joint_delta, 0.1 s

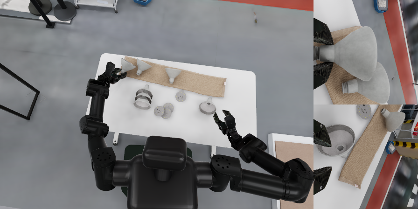R joints -60 -104 109 -130 -59 -9 -25, 373 -376 136, 82 12 -56, 28 -94 21, 41. L joints -46 25 -26 -43 12 19 -39, 691 273 48, 65 -45 -62, -57 -82 0, 33. Camera 13 33 1354, 31 -1 -95, 2 -100 1

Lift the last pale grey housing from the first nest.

R505548529538489466465499 L468472490599487441493467
